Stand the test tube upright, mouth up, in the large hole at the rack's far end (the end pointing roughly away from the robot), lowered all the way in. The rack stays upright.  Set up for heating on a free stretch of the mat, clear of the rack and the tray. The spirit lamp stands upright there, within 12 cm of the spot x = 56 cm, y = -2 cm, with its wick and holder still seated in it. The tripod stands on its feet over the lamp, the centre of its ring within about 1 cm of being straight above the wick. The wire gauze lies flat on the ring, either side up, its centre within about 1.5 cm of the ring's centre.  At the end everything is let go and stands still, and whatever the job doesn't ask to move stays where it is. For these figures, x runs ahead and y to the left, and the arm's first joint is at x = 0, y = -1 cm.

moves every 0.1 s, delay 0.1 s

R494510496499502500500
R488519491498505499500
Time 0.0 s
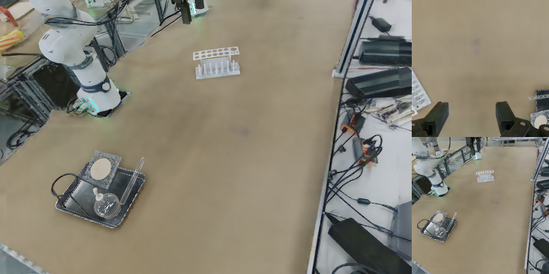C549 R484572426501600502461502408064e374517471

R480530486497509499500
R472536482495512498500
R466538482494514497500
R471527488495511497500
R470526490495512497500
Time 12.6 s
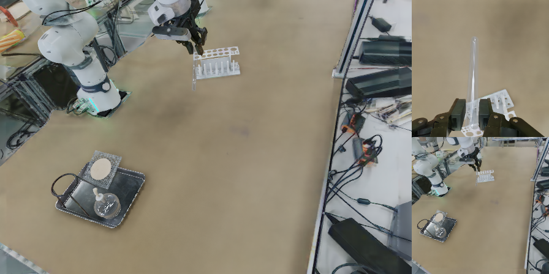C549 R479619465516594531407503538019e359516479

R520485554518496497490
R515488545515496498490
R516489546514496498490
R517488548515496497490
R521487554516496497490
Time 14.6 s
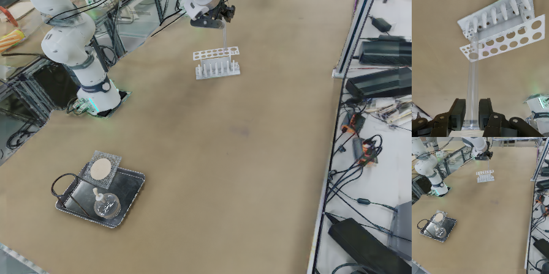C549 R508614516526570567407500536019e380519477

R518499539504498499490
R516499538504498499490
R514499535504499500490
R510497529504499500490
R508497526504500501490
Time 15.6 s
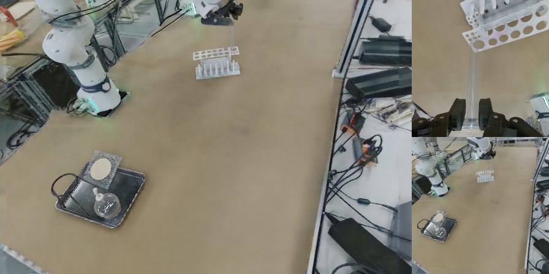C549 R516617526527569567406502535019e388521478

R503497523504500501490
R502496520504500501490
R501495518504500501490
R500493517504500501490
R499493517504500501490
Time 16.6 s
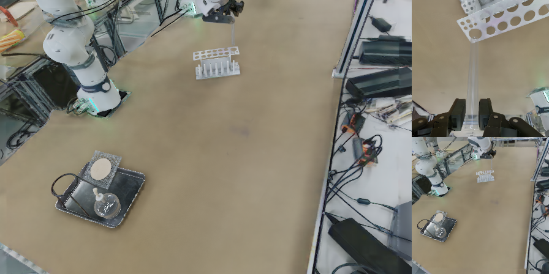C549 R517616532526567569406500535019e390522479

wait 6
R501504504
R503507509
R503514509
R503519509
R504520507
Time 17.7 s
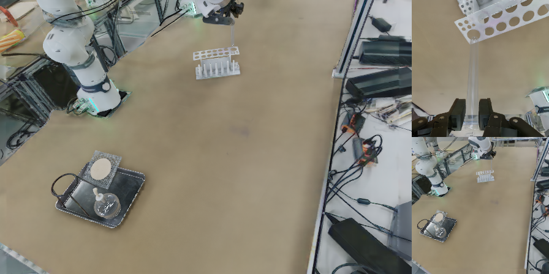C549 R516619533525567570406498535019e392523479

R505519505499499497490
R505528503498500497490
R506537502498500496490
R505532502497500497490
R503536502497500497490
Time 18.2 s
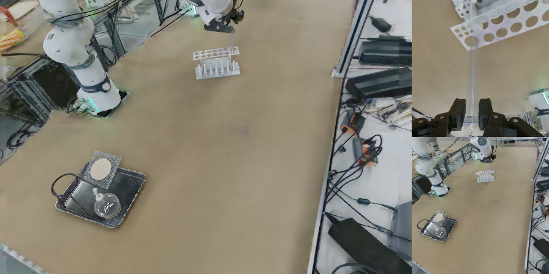C549 R517628534524566571406497534019e396525479

R503534502497500497490
R503531502497500497490
R503529502497500497490
R503525502497501497490
R503521502497501496490
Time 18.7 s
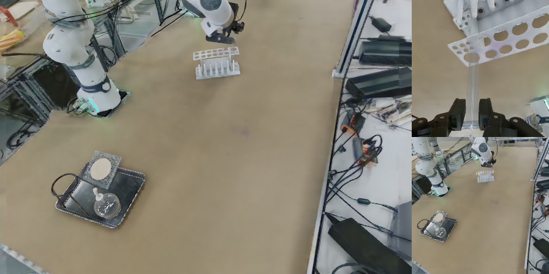C549 R517638534523566571406496534019e401528478

R503517502497501496490
R502515502497500497490
R502514501497500497490
R502511501497500497490
R503511501497500497490
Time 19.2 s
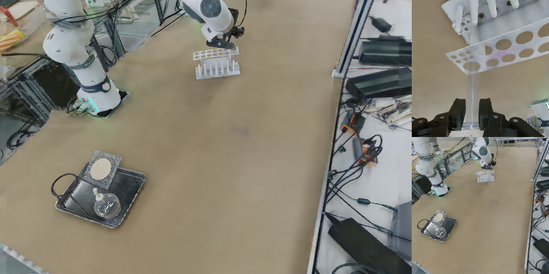C549 R517643534524566572406497534019e404529478

R503511501497500497490
R503510501497500497490
R503508501497501497490
R504506501497501497490
R504505501497501497490
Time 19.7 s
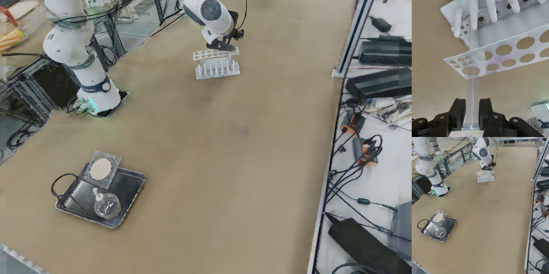C549 R517645534524566572406497534019e405530478

R503504501497500497490
R503504501497500497490
R502504502497500497490
R501503501
hold
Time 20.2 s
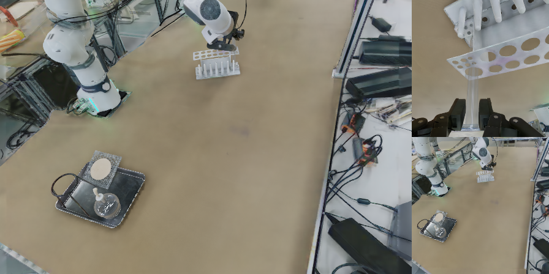C549 R518646534526567570406500535019e405530478

hold
R498500498
R498500498
R498500498
R498500498
R498500498
R498500498
R498500498
R498500498
R498500498
R498500498
R498500498
R499500499
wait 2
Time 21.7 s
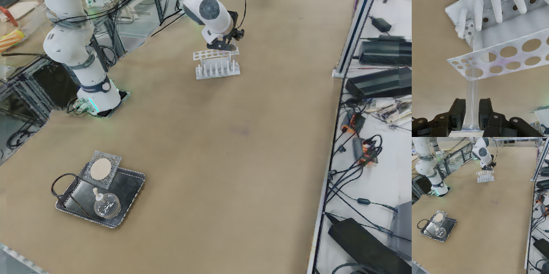C549 R518646534526567570406501535019e405530479

hold
R500500499500500501524
R500500499500500501524
R500500500500500501524
R500499501500500500517
R500498503500499500511
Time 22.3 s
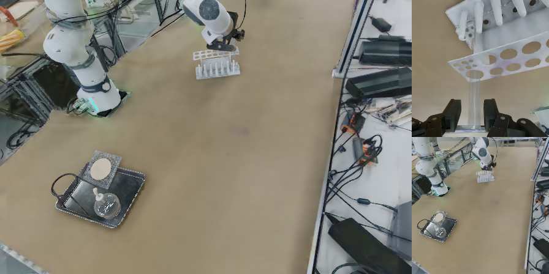C549 R518646533526567569406501535038e405530479

R500498503
R500498503
R500498503
R500498503
R500499502
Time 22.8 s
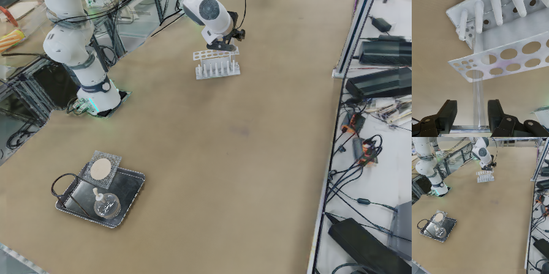C549 R517646534526567569406501535043e405530479

R500499502
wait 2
R496498489
R492496478
R486495464
R480495454
R475495450
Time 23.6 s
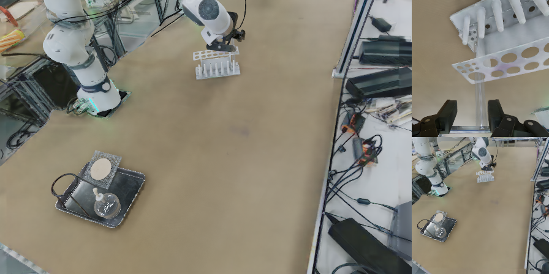C549 R517645527526568569406501535043e403529477

R478496462
R476496464
R475496464
R473497460
R477497466
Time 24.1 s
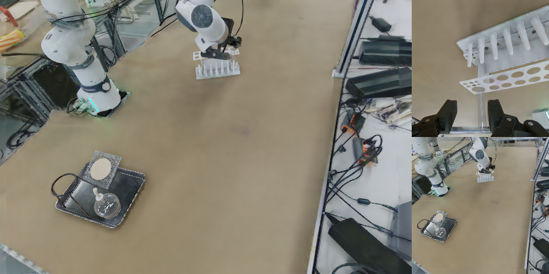C549 R511644512526568569406500535043e398526474

R476496464
R475496463500498499500
R473496459499497499500
R477497466499497499500
R476496465498496499500
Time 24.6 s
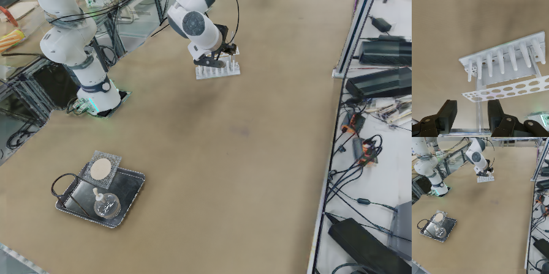C549 R504644498525569568406500535043e394524471

R475497464497495499500
R473497460496494499500
R478496468497495499500
R477496466497495499500
R476497465496494498500
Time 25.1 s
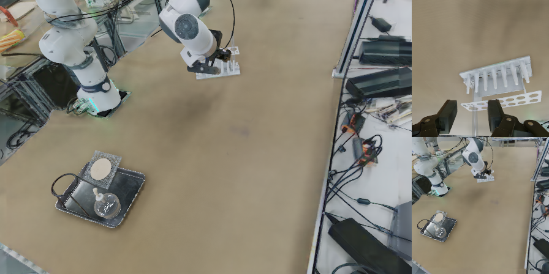C549 R497643485522572565405502530043e390522469

R473497460495493498500
R477497468496494498500
R477497467495494499500
R476497466495493499500
R473497462494492499500
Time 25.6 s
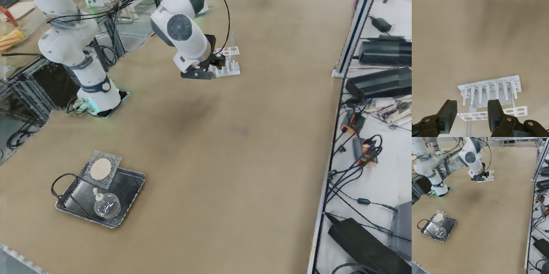C549 R490643471518578561403504524043e386521468

R478497469496493498500
R477497467495493498500
R476497466494492498500
R473498462493491499500
R477497470495492499500
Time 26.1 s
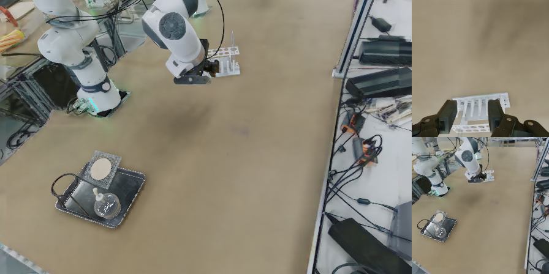C549 R483643458513583554401506516043e384520466

R477497468495492498505
R476497466494491498505
R473497461493490498500
R478497469494492499500
R477497469494492499500
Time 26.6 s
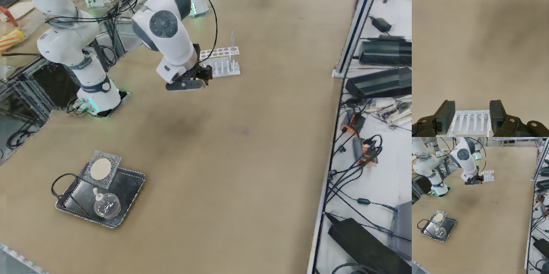C549 R475643444509588547400507506048e381520466

R476497468494491499500
R473498463493490499500
R478497470495492498500
R477497469494492498500
R475498467493491499500
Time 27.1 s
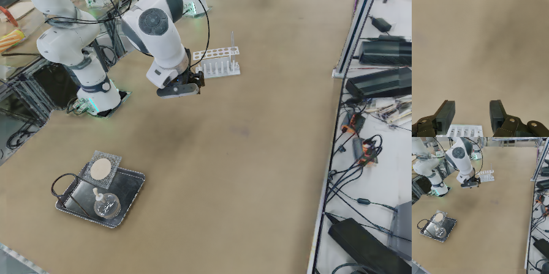C549 R468643431506592539400508498048e378519465

R472498463492490499500
R477499471494491498500
R477499469494491498500
R476500467493491498500
R473500462491490498500
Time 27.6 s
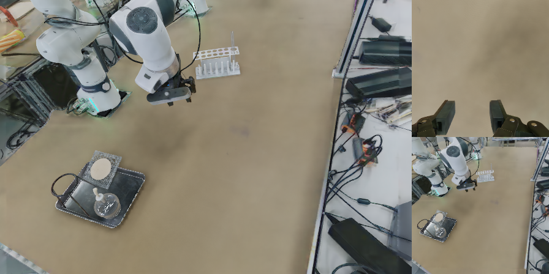C549 R459642419502595531401506488048e376519464

R479501469493492498500
R479501468493492497505
R478501465492491497505
R475502460491490497500
R479502468492492497500
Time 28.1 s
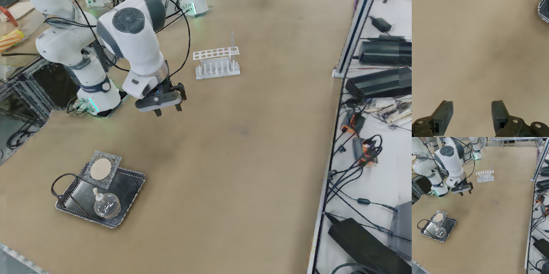C549 R451642406499598522402504478053e373518464

R478502468493492497500
R477501466492492497500
R474501461492491498500
R479501468493493498500
R479501468494493498500
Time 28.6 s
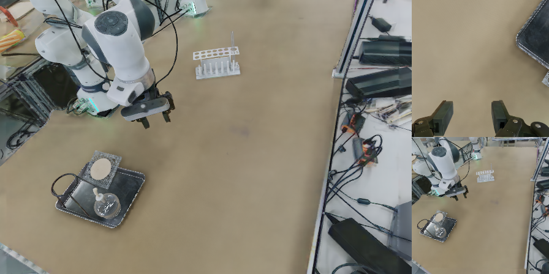C549 R442642393499599514404503471053e371518463

R478502466493492498500
R474502462493491498500
R479502468494493498500
R478503467494493498500
R477503465494493498500
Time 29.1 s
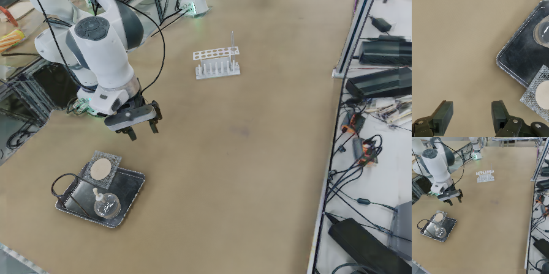C549 R434642382498600507406501466053e370518462

R474504461494493498500
R478504468495494498500
R477505466496495499500
R477506464497495499500
R474507458497495499500
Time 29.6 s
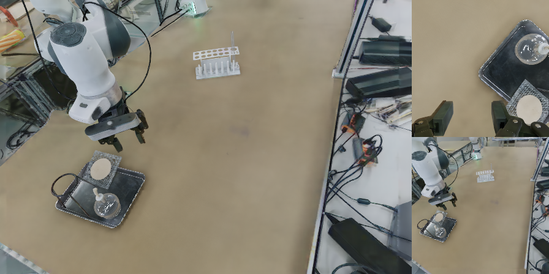C549 R425641371500600502408500462053e368518461

R480506463498496500500
R480506460498496500500
R480506458499497500500
R478506453499497499500
R482506460
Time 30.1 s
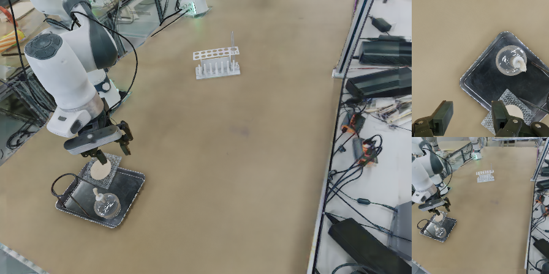C549 R415642360499600500408499460053e369519457

R483506461
R485506464
R486506465
R487506468
R489506472
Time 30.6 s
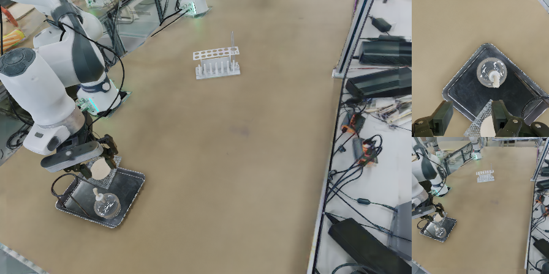C549 R407642349500600499408499460053e372521452

R494505479
R496505482
R497505484
R496505485
R495505485
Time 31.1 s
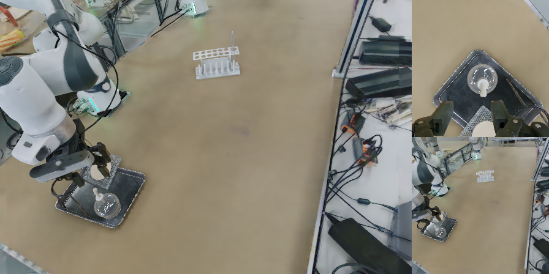C549 R404643344499600499408499460053e373522449

R495505486
R495505486
R497505488
R499504490
R501504492
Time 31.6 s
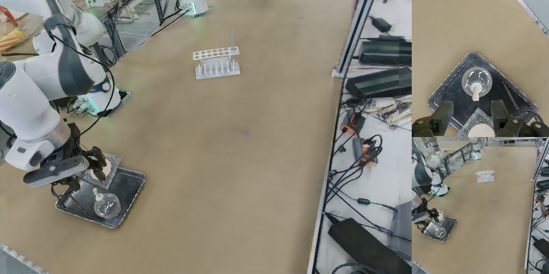C549 R401644342499600499408499460053e374523448

R502503493501497499500
R502503493501498499500
R502503493
R501503494
R500503496
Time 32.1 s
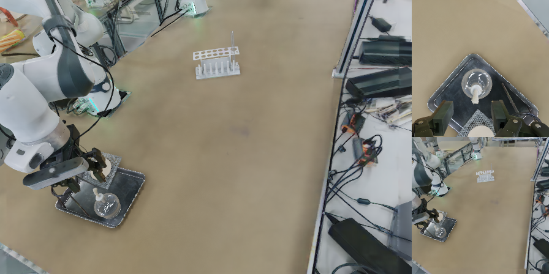C549 R402644341500600499409500459053e375524447

R500502498
hold
hold
R500498501
R500499502
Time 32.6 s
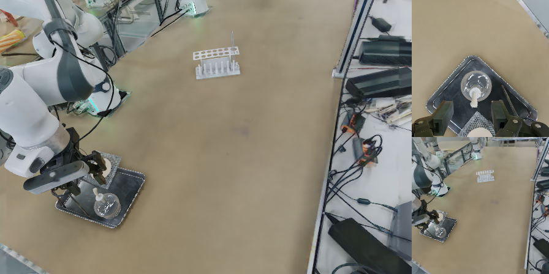C549 R402645340500600499409500459053e376524446

R500499502
R500499502
R500499502
R500499502
R500499502
R500499502
R500499502
R500499502
R500499502
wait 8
